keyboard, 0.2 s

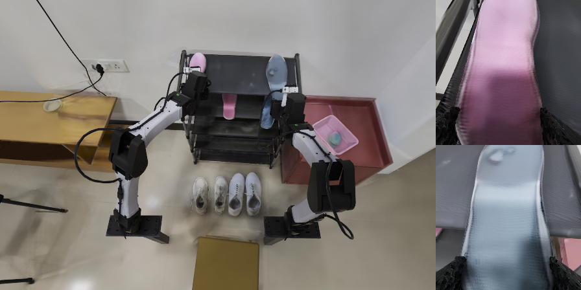R 244 767 608, 0 45 89, 100 0 0, 63. L -110 753 683, -2 53 85, 100 -2 4, 60. Camera 1118, -2 88 47, 100 2 0

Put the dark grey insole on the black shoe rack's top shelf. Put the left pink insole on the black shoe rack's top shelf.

R> s1 x12 L> a1 s1 x13
